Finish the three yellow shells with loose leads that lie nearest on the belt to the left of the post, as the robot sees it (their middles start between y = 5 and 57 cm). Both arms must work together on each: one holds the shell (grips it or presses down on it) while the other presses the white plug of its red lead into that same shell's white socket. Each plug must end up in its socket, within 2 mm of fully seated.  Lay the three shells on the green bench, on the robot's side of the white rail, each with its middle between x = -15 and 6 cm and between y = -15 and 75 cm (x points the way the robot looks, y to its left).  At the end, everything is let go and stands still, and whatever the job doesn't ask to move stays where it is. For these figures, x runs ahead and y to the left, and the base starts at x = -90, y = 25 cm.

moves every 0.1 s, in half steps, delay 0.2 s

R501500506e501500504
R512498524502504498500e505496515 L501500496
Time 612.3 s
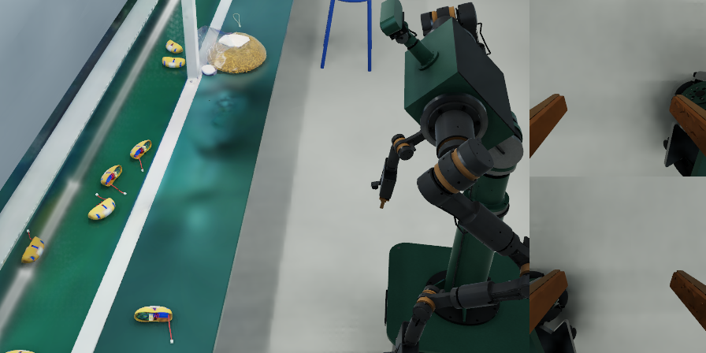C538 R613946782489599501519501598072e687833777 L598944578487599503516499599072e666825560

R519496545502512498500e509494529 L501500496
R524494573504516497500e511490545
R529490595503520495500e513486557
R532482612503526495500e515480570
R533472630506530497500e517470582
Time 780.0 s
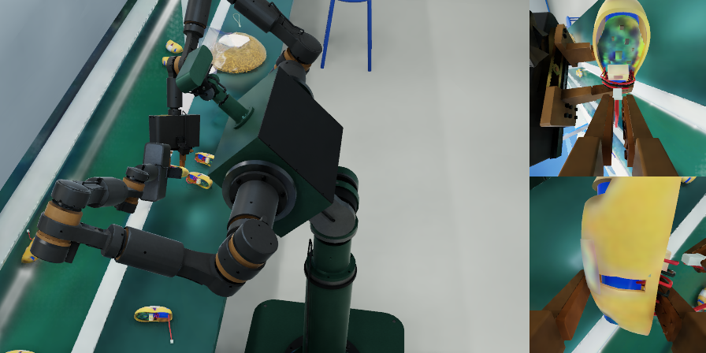C538 R439799633500587450425466442036e461687724 L435791627509557582488582444005e409716500

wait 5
L502500502
L503500504
L503500504
hold
hold
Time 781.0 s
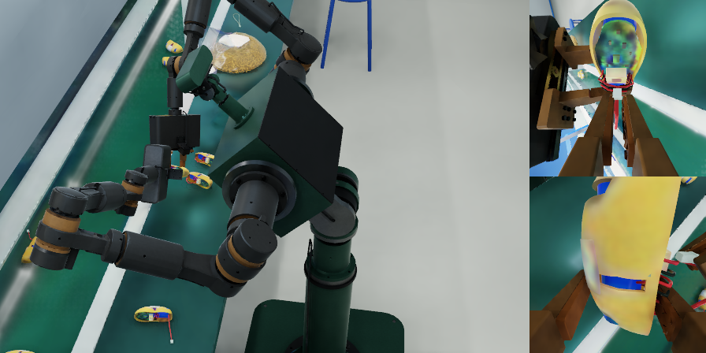C538 R439799633500587450425466442035e461687724 L435791627511556582489583445005e407719499

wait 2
L502502502
L504502501
hold
L502502502
L503502504
L503502504
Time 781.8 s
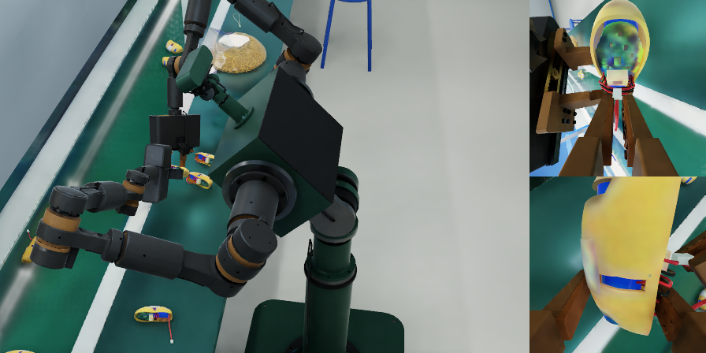C538 R439799633500587450425466442035e461687724 L436792627511556582489583445005e407719500

hold
L502502502
L504502501
L504502501
L502502502
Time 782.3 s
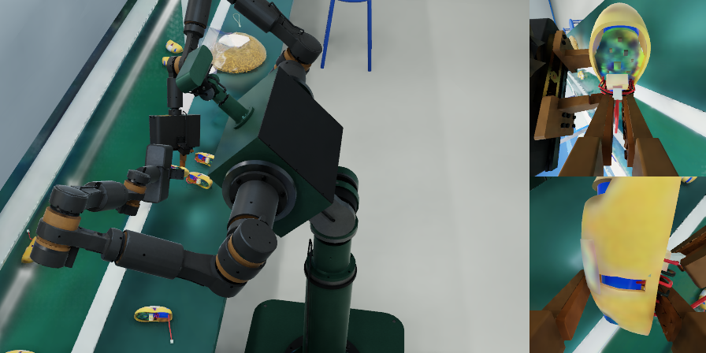C538 R439799633500587450425467442035e461687724 L436792628511556582488583445005e407719501

L504504501
L504502501
L505502503
L505502503
L504502501
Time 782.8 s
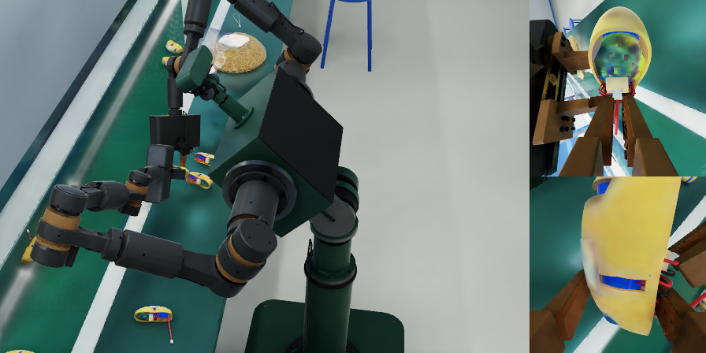C538 R439799633500587450425467442035e461687724 L437792629510556582489583445005e407720502

L500500500
L500500500
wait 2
L502502500
L502502500
L502502500
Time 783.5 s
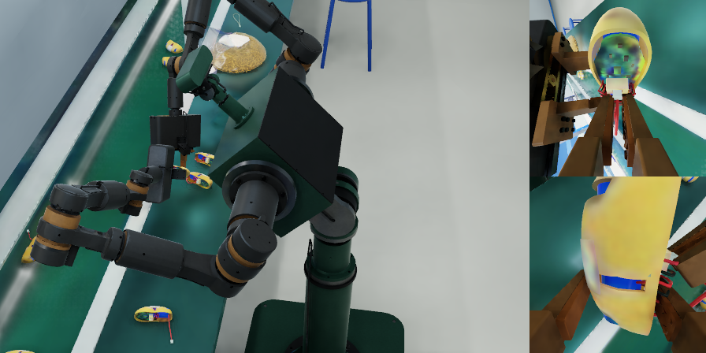C538 R440800633500587451425467442035e461687724 L437793629510556582489583445005e407720502

hold
hold
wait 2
L500500498500500500514
L497498496500500500507
L495496497
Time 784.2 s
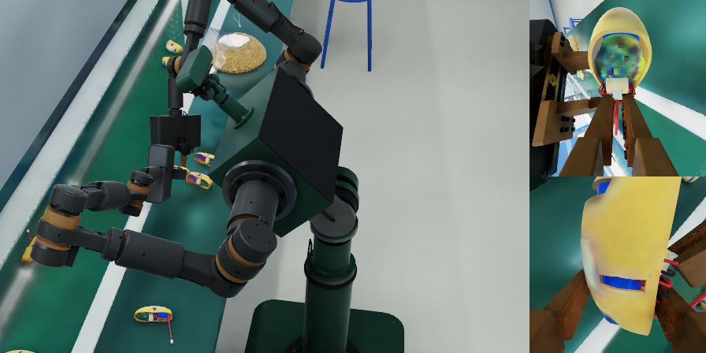C538 R440800633500587451425467442035e461687724 L437793629510556582489583445008e407720502

L495498497
L496498499
L496498499
L495498497
hold
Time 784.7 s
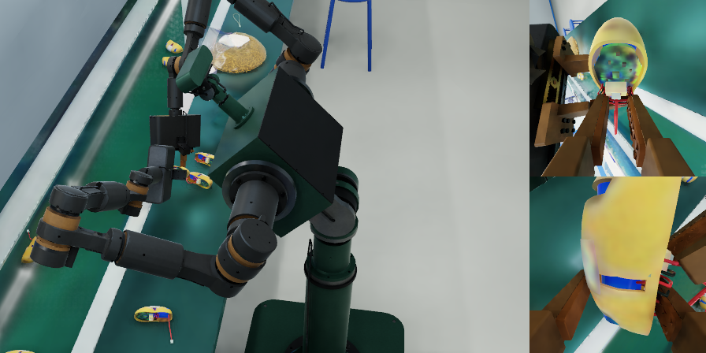C538 R440799633500587450425467443035e461687724 L438792628511556582489583445012e407720501

hold
hold
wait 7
L484474466500500500510
L471450434500500500510
L477464455
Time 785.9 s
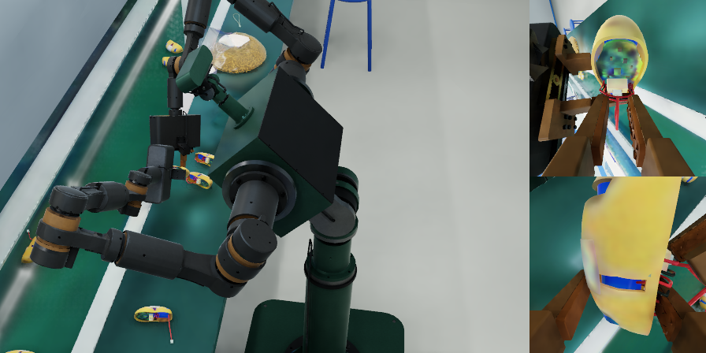C538 R440799633500587450425467443035e461687724 L437791626511556582489583445015e407719499

L490488487
hold
hold
hold
R507520505506496501500e495498483
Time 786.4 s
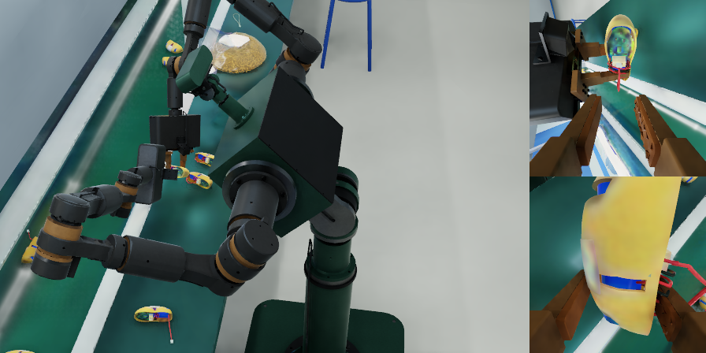C538 R439799633500587450425467442035e460688722 L433785619511556582489583445022e411715489

R518568523525484502500e482502440
R528612548543470505500e471508395
R530624564552462506500e470514375
R525606565548464507500e479518382
R513566544531474505500e489514419
R507526519512490502500e497506466
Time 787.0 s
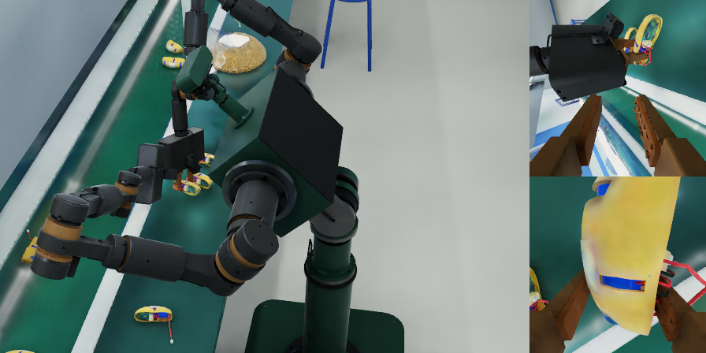C538 R444821643503598479442485420035e456689705 L433785619511556582489583445022e411715489

R501506504
hold
hold
hold
R500506500502500500500 L499506496502514510514
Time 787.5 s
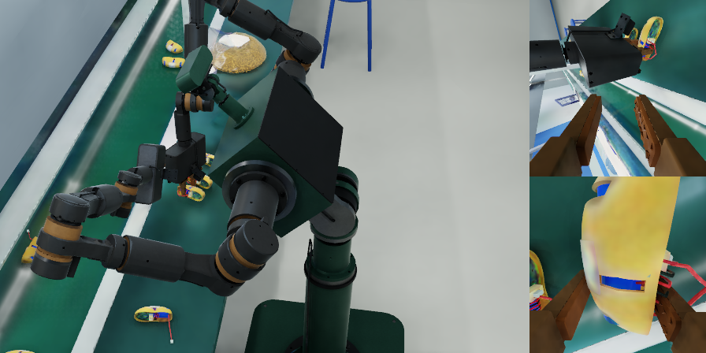C538 R445827647503599489448492415035e454691695 L433785619511556582489583445022e411715489

R500510500504500499500 L499510492503526518514
R500508500 L495506497502516510507
R500508500502500502500 L495506497502514510500
R500510500504500501500 L497508494502522514500
R500510502 L497508494502518512500
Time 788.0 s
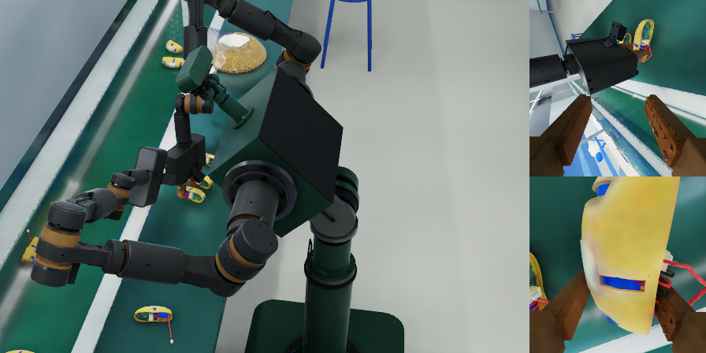C538 R445829647503600491448494415035e454691694 L433787618517556581474582449036e410719487

R500508500504500501500 L497506494504516512500
R500508500 L499506494504518512500
R500508500 L497506494502516510500
R500506500502500500500 L497506496501514508500
R500506500 L497504496501512508500
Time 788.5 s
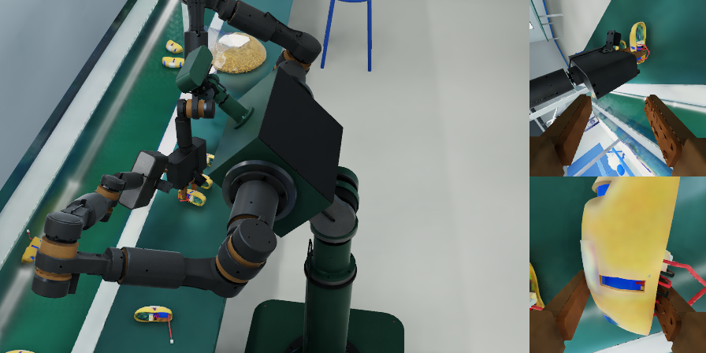C538 R446831647502600494448496414035e454692689 L433789616525557579456579457036e408723486

R500506500502498502500 L499504496501510508500
R500504500 L500504498501510506500
R500504500502500500500 L500504498501510506500
R500506502 L497504496501510506500
R500506500502500500500 L499504496501510506500
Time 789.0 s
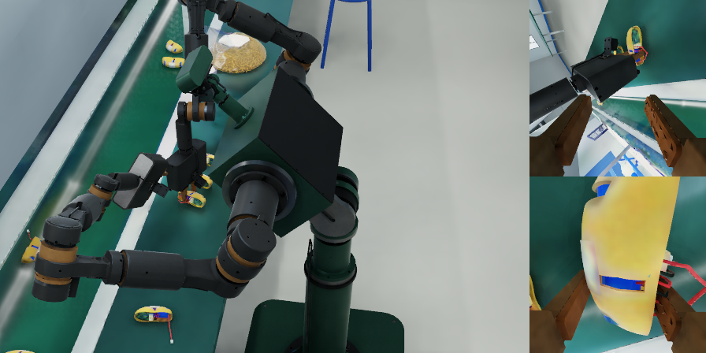C538 R445832648501600496449497414035e454693686 L433790615529558576446576463036e407726486

R500504500 L498504498501508506500
R500504500502500502500 L500504498501508506500
R500504500 L500504498501510506500
R500504500 L499502496501510506500
R500504500 L497502496501508506500
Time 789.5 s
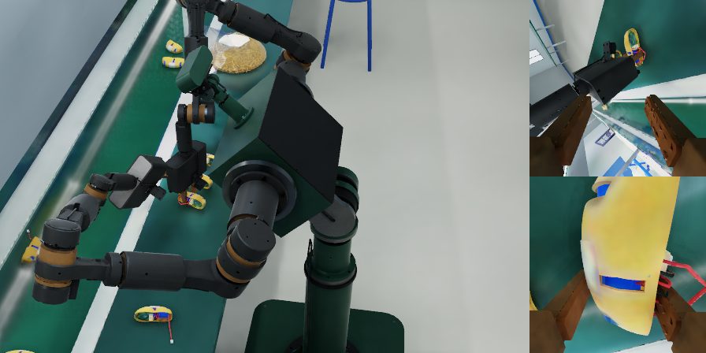C538 R445834647501600497449498414035e454693684 L432791614532559574439573469036e407727486

R500504500502500500500 L498504498501510506500
R500504502 L500504498501508506500
hold
hold
hold
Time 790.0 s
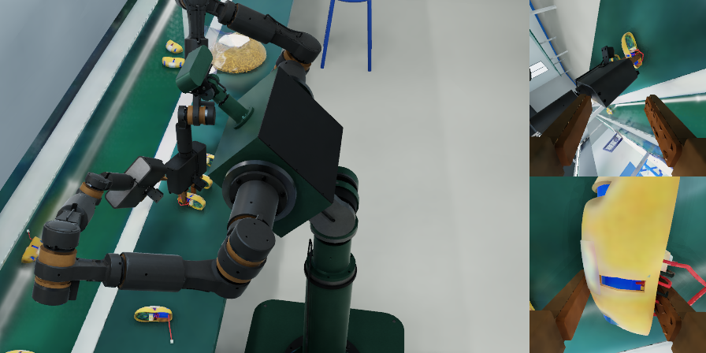C538 R445834648501600498449499414035e454694683 L432792613535560572433570474036e406729486

hold
R500500500502500500515
R500500500502500500515
R500500498500500500509
hold
hold
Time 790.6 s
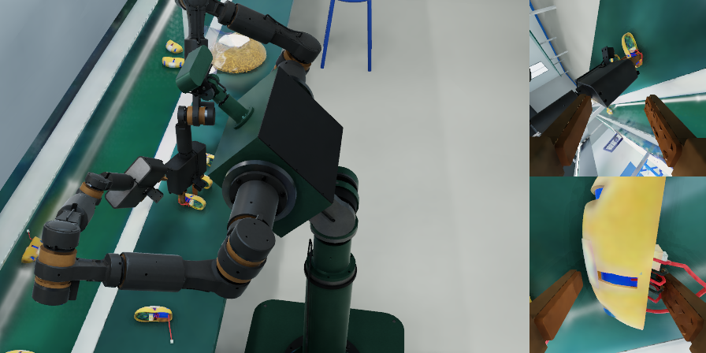C538 R445835648501600499449500414050e454694683 L432792613535560572433570474036e406729486

hold
R500468500
R500434500
R498420498
R498420498
R497422496
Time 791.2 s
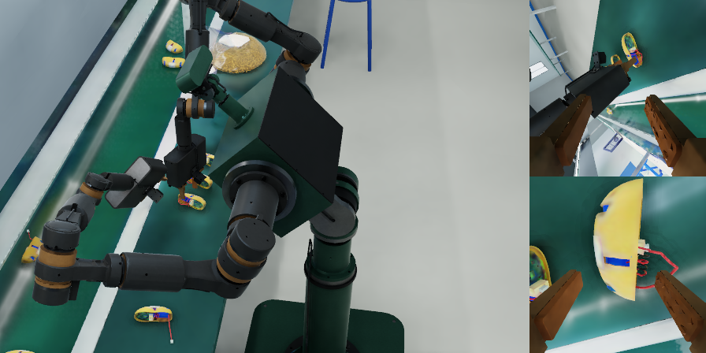C538 R445826648501600500449500414050e456690689 L432792613535560572433570474036e406729486

R497422496
R498454498
R497488496
hold
hold
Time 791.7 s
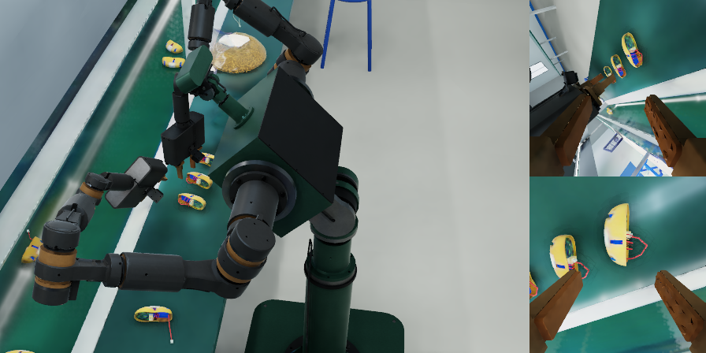C538 R445809648501600499448500414050e461683701 L432792613535560572433570474036e406729486

hold
hold
hold
hold
hold
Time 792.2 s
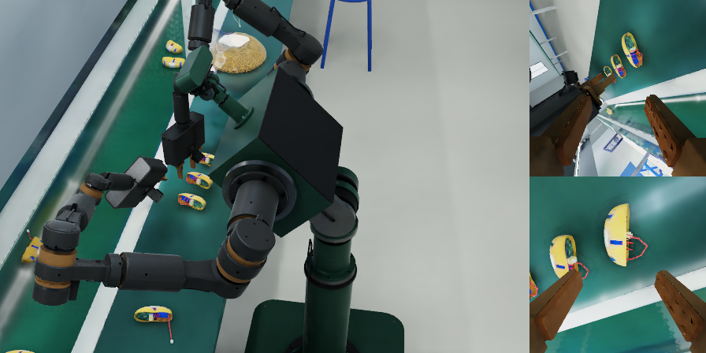C538 R445809648501600499448500414050e461684701 L432792613535560572433570474036e406729486

hold
hold
hold
hold
hold
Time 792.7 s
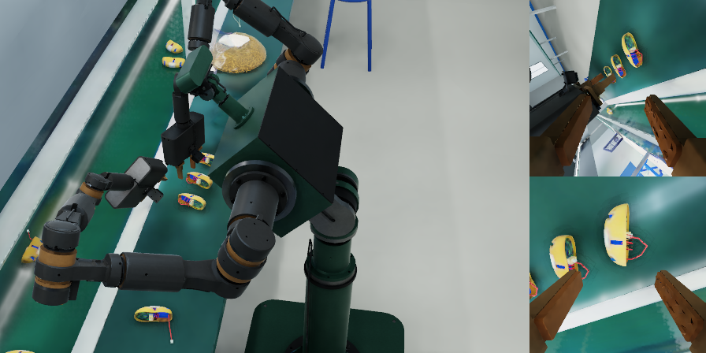C538 R445809648501600499448500414050e461684701 L432792613535560572433570474036e406729486

hold
hold
hold
hold
hold
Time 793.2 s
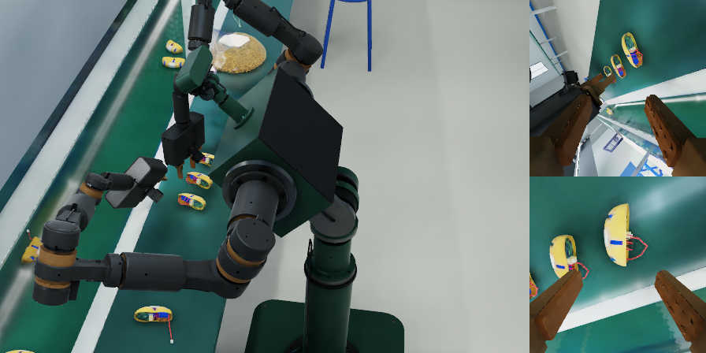C538 R445809648501600499448500414050e461684701 L432792613535560572433570474036e406729486

done
